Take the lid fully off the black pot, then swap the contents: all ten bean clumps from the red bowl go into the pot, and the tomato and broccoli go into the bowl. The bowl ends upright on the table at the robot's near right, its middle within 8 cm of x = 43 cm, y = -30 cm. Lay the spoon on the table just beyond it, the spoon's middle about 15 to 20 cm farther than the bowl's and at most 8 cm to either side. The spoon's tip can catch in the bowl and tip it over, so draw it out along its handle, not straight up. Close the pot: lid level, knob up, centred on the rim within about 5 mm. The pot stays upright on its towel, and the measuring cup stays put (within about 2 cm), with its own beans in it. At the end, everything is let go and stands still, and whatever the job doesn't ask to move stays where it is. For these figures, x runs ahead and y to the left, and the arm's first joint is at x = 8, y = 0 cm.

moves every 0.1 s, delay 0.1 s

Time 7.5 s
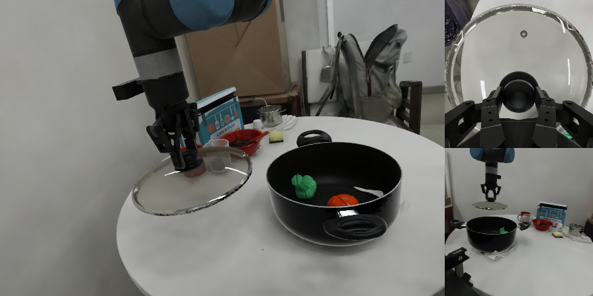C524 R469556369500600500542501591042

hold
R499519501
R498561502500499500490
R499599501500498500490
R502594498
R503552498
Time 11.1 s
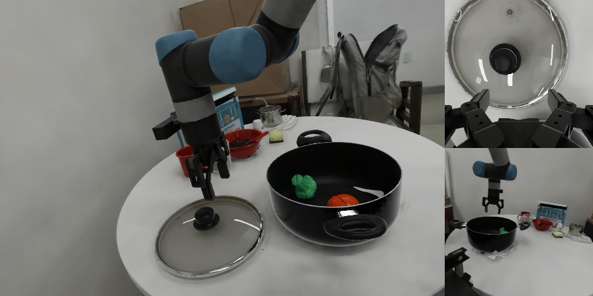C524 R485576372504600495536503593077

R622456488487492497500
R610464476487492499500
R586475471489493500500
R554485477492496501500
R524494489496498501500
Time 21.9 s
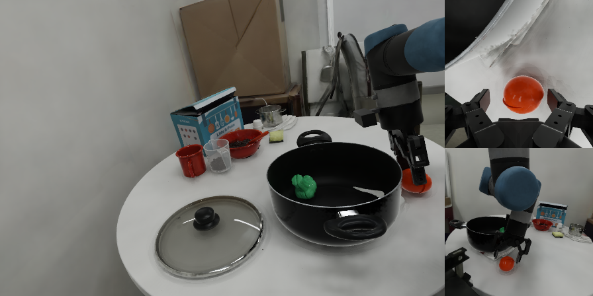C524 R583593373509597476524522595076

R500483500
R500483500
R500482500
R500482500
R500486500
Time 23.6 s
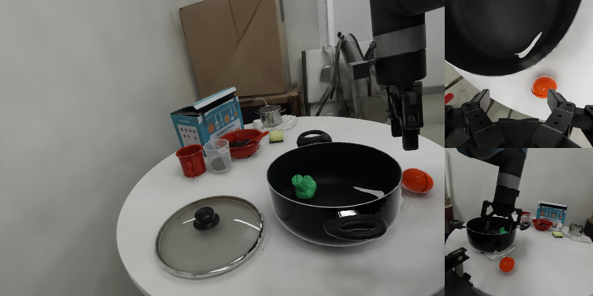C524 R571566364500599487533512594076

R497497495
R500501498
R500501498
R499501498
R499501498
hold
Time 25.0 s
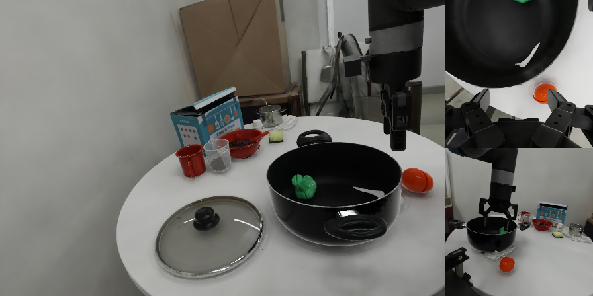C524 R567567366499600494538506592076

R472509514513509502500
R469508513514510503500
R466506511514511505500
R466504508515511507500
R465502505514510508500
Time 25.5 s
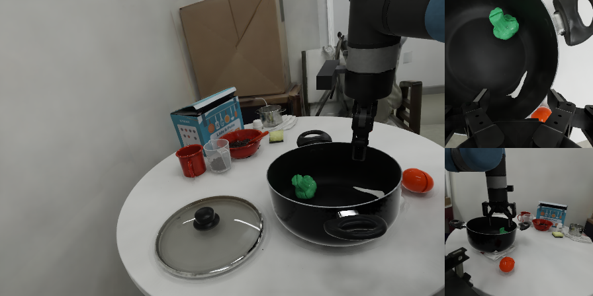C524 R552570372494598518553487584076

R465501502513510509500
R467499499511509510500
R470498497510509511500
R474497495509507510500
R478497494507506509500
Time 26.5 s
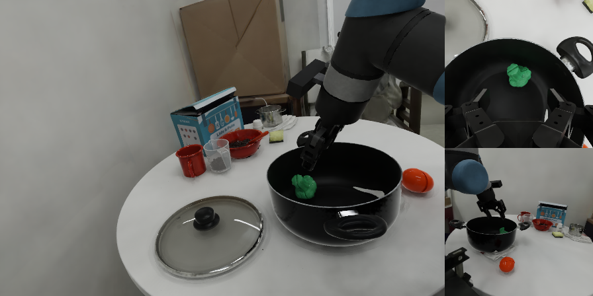C524 R533569371479589541571484569076

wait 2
R498505504
R497510506
R496515508
R496515507
R496515508
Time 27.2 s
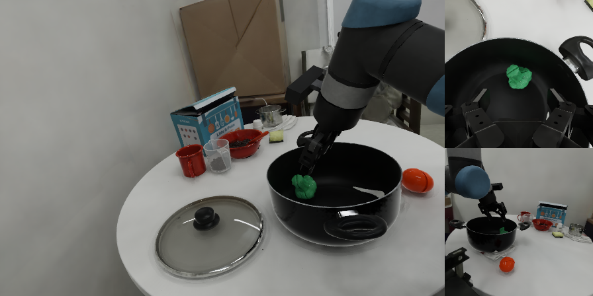C524 R532573372479589542571484569076

R496515508
R497515508
R496515508
R497511507
R497511507
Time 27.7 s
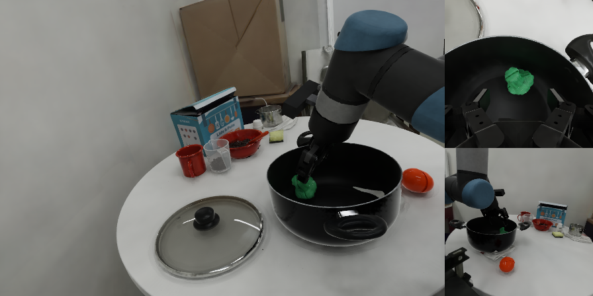C524 R530580376479589542571484569076

R497512507
R496515508
R496515508
R496515508
R496515508
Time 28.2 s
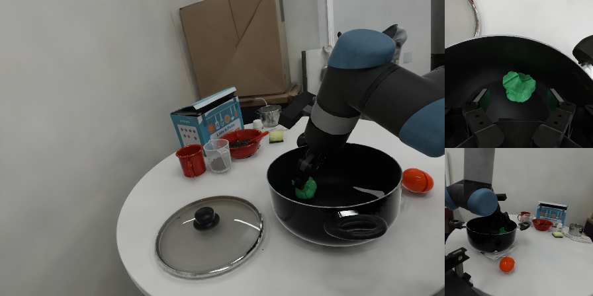C524 R529585378480589542571484569076

R496515508
R497516508
R498512506
R497511506
R497511506
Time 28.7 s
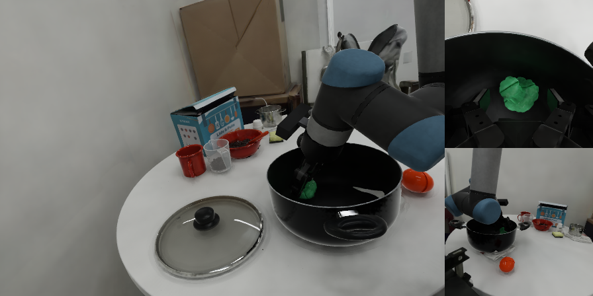C524 R528591381480589542571484569076

R497511506
R498508505
R499503503501500500460
R500501501501500500460
R500500500500500500460
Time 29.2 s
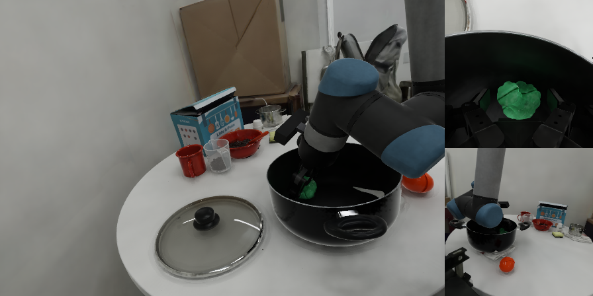C524 R527594383480588542571483569062

R500500499499500500460
R500500499500500500460
R501499500500500500460
R502494497500500500460
R503489495
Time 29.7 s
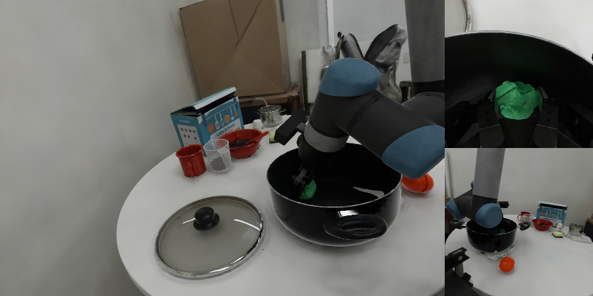C524 R527593383480588542571484569048

R504485493
R504485493
R504485492
R504485493
R504485493
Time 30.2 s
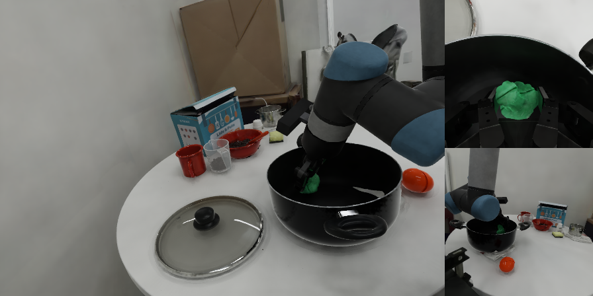C524 R528587379479588542571484569048

R504485493
R503489494
R502495497
hold
hold
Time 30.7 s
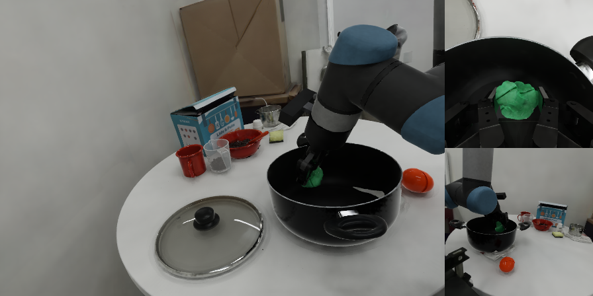C524 R529583378479588542571484569048

hold
R498495502
R494481509500499500490
R489461517500497500490
R486444521500496501490
R487436519501496501490
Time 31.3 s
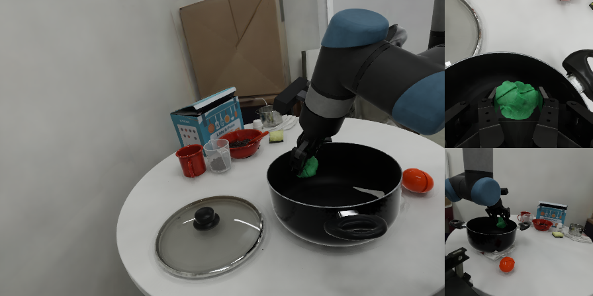C524 R527575381479589541569484570048

R490440514
R494457508
R497479504
R499494502
R499499502
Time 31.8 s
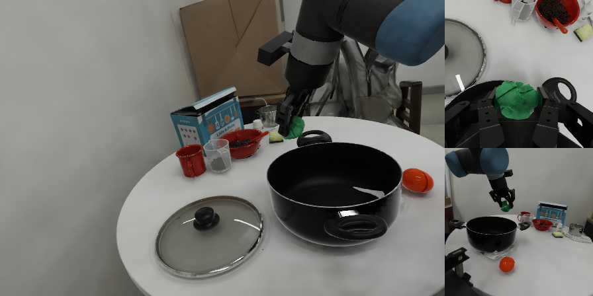C524 R524556385477588541567484572048

R499499502
hold
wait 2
R495503504499497500490
R484513515499492499490
R469529530499486499490
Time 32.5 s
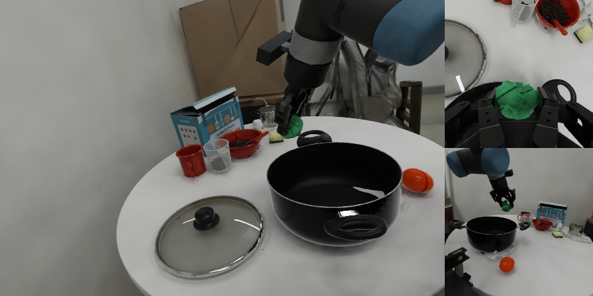C524 R522556387476588540565484575048

R457546541499481499490
R451559545499477500490
R452567543500476500490
R458569536501477501490
R467561526501481501490
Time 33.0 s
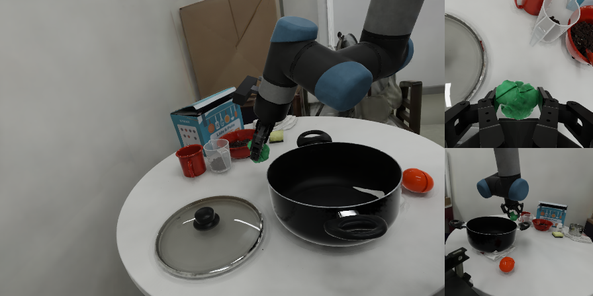C524 R504578404466589531540484590048

R480543516500488501490
R491520507500495500490
R499506502
hold
hold
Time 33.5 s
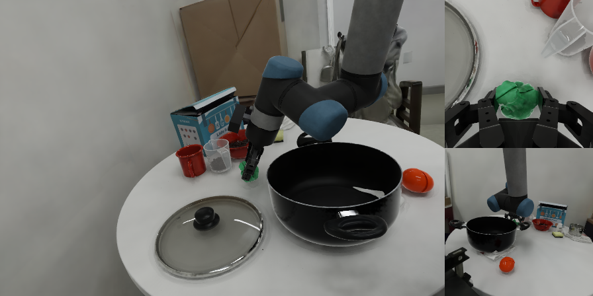C524 R497592410461588526527484595048

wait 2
R500507499
R500513499
R500511499
R500507500
R500504500
R500504500500500500529
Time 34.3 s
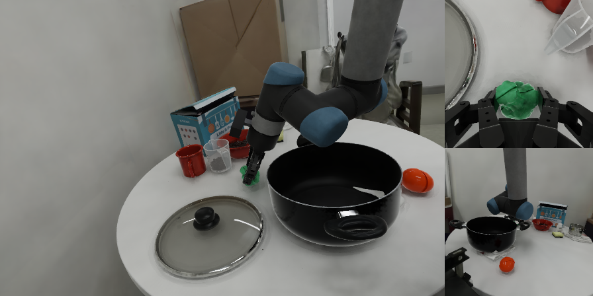C524 R497596410461588526527484595048

R500502500500500500529
R500501500500500500529
R500501500500500500524
R500494501500500500512
R500488501
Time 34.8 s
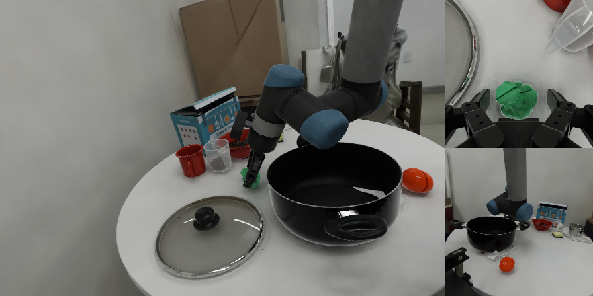C524 R497596409461588526527484595077

R500483500
R500483499
R500482499
R500482499
R500482499
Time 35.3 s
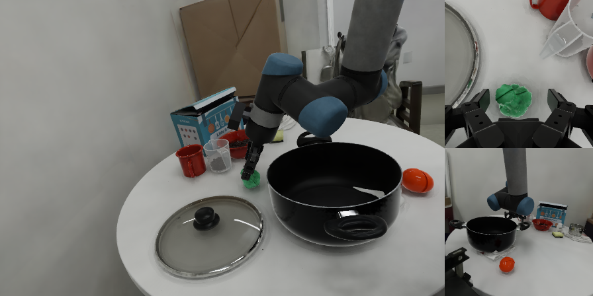C524 R497590410461588526527484595077

R500482499
R500486499
R500486498
R501485498
R501482498
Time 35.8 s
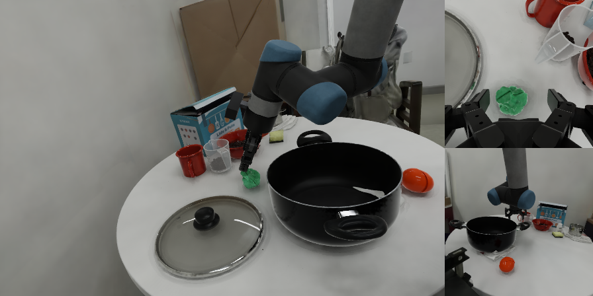C524 R497583410461588526527484595077

R501482499
R500482499
R500482499
R500482498
R501482498
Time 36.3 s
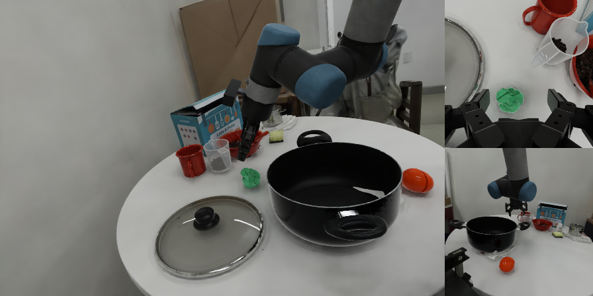C524 R497576410461588526527484595077

R501486498
R501487498
R500486498
R500489498
R500494499
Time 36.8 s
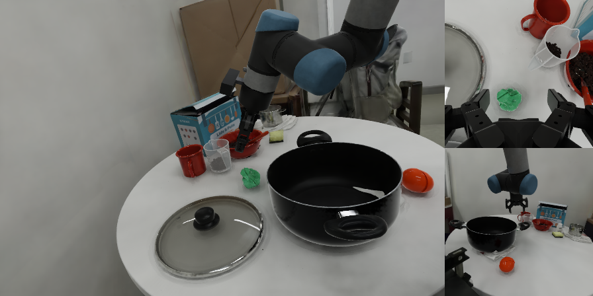C524 R497570410461588526527484595077

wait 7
R500501501
R500504506498501498500
R500508515496503496500
R501512524493506494500
R501514530492508492500
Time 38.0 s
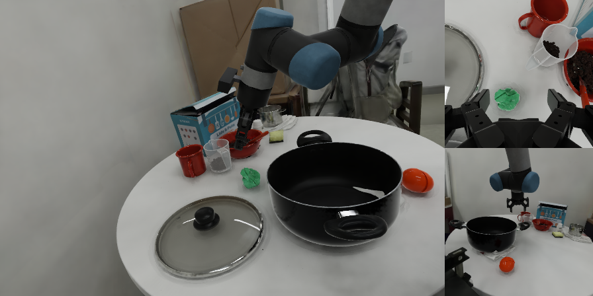C524 R497571414465591523529487595077

R503515534490509490500
R504515537489509489500
R506514538488510488500
R508512538488511487500
R511509536488511485500
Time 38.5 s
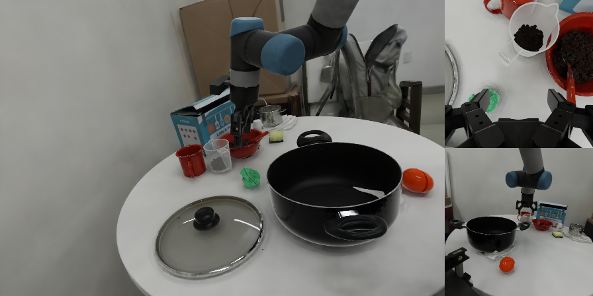C524 R499576430484598511542497591077

R513506533488510485500
R514502530489510485500
R515499526490509486500
R516497523491508486500
R515495519491507487500
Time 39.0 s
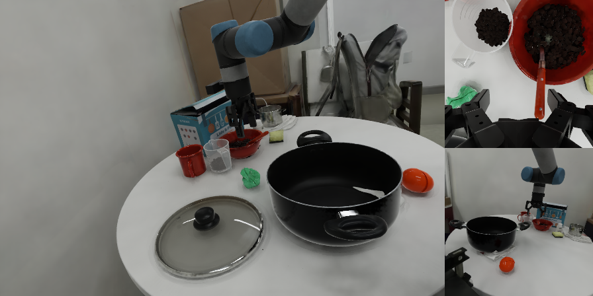C524 R504576441505600496553501585077

R514494515493506489500
R512494511494505491500
R510496508496504493500
R507499506497502495500
R504501503
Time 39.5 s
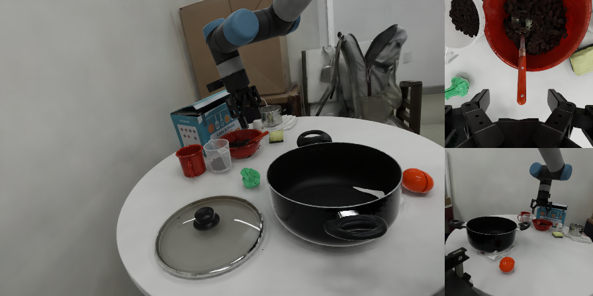C524 R509572446519597485560500580077

R502502502
R501503502
R501503502
R501503501
R501502501
R501502501
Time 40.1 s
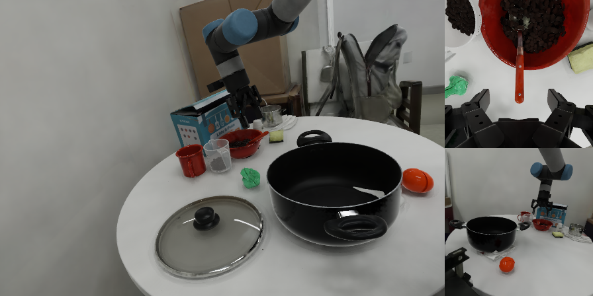C524 R510573447521597484560500580077

hold
hold
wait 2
R501506499500501500465
R502511498500501500465
R504516497500501500465
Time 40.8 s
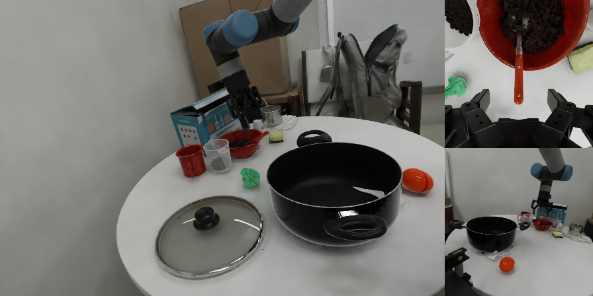C524 R510575447521597484561500579063

R504517497500500500479
R505517496500500500494
R504517496
R505517495
R505518495
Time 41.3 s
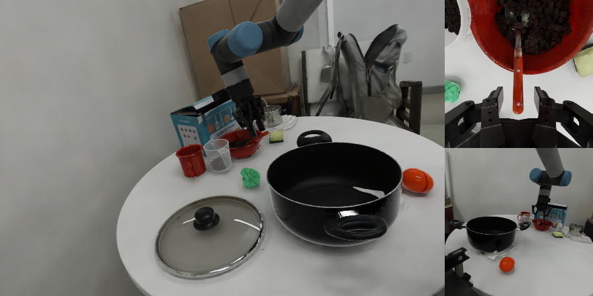C524 R512581446520597485561500579042

R504513496
R502509497
R502507497
R501505498499501500460
R501502498499501500460
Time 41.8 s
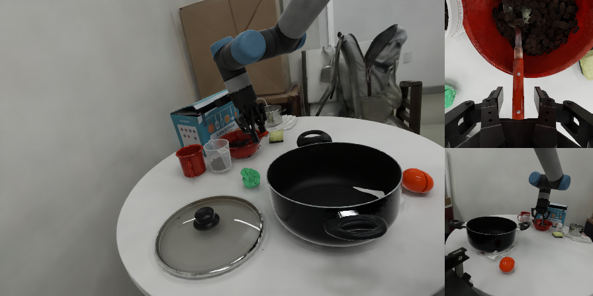C524 R513585445520597485561500579042

R500500499499501500460
R500500499500500500472
R500499499500500500485
R500498499500500500485
R503495496500500500485
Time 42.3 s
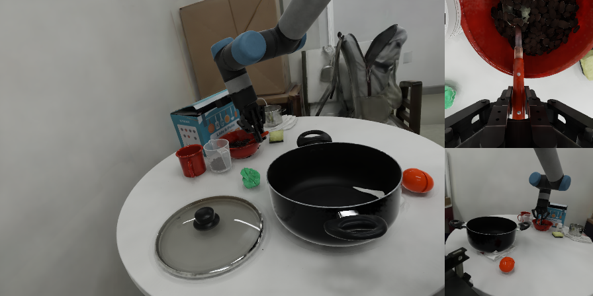C524 R513585445520597484561500579015

R506492494
R507490492495504504490
R507489493489509509490
R506488494485513512490
R506486494485513512490
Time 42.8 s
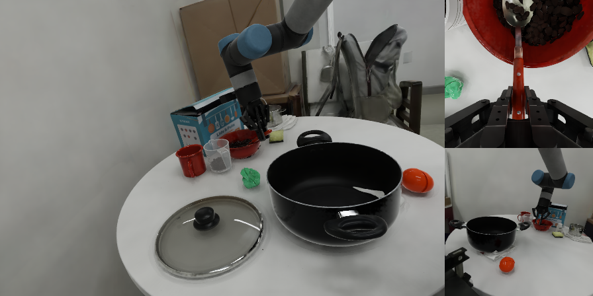C524 R515583442513596474566511574015

R505485494485513512490
R505485494485513512490
R505484495485513512490
R505484495485513512490
R506484495491508508490
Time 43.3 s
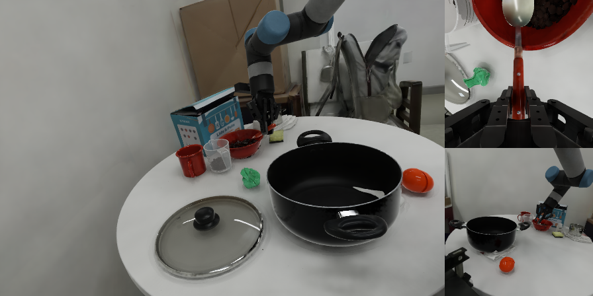C524 R518577439486585450575542551015

R506484496496504504490
R506484496
R505486496
R502485497
R501483499
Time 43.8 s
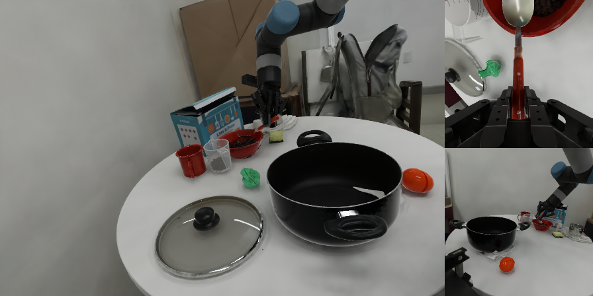C524 R521572437481583448575547547015

R500480500
R500480500
R499486500
R499491501
R499496501
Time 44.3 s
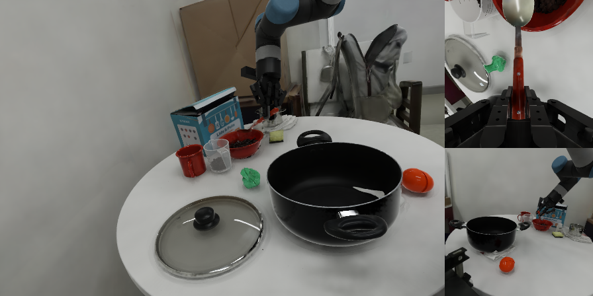C524 R521566437481583447575547546015

R499496501
R499496500
R499496500
R500497500
hold
hold
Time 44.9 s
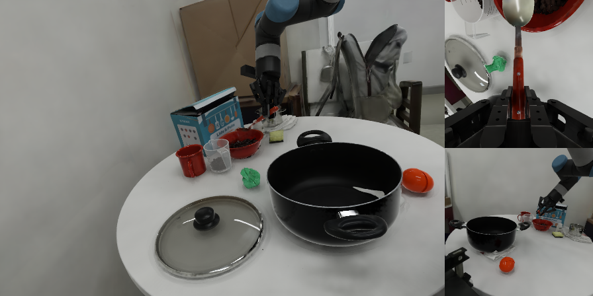C524 R521565437481583448575547547015

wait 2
R501501500501499500490
R506504503502497502490
R513508507504495504490
R521511511506492506490
R528514513509490507490
R534517515511487509490
R540519516513485509490
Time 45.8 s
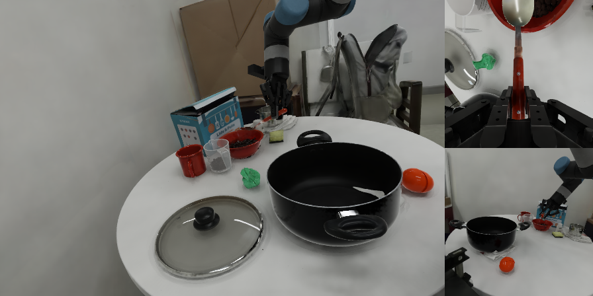C524 R530570441480587454564547561015

R544520517514483509490
R548520517515481509490
R551520515516480509490
R554519513516479508490
R555518510517479506490
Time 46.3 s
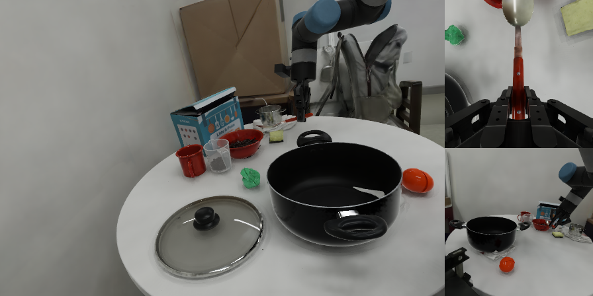C524 R551579448478593469536537586015

R554517509516478505490
R553515506516479503490
R551513504515479502490
R548511501514481501490
R545510500513482500490
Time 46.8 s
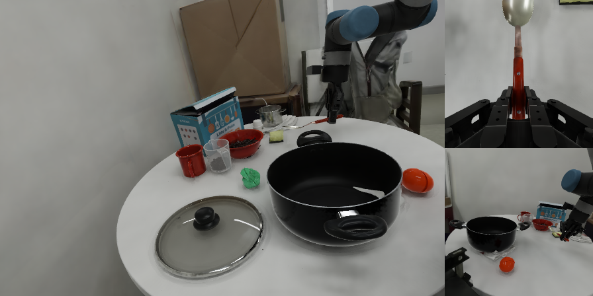C524 R574585450481597485503515599015

R540508498511484499490
R535506497510486499490
R528504497507488499490
R521503498506491499490
R513502499503495499490
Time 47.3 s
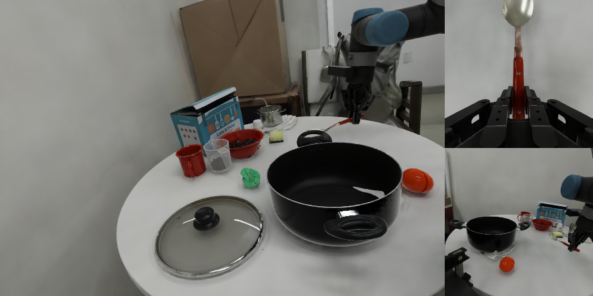C524 R588588449484599495482502598015

R507501499
R503500500
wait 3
R501506501
R500512501
R500517500
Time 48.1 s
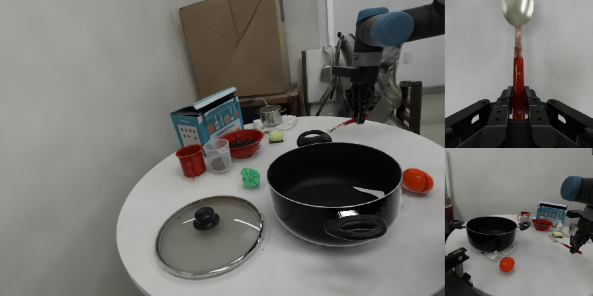C524 R590589449484599496480500598015

R500517500
R500517500
R500516500
R500514500
R500512500
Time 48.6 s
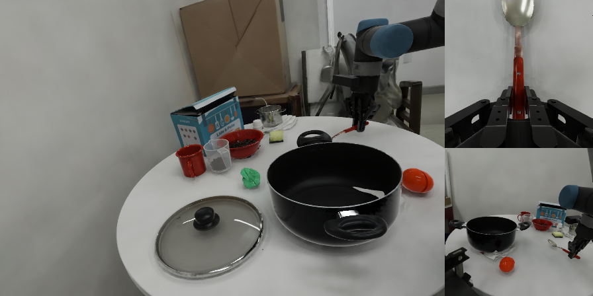C524 R590595449484599497480500598015

R500510500
R500507501500500500527
R500504501500500500527
R500503501500500500527
R500503500500500500520
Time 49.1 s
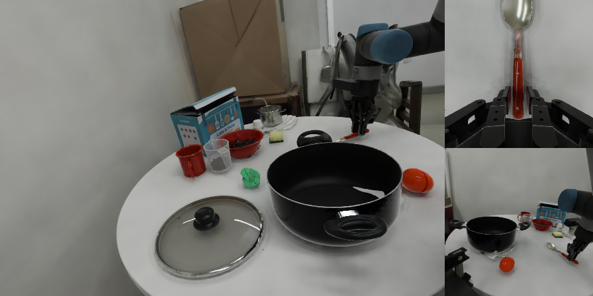C524 R590598449484599497480500598034

R500497500500500500508
R500490500
R500484500
R500483500
R500482499
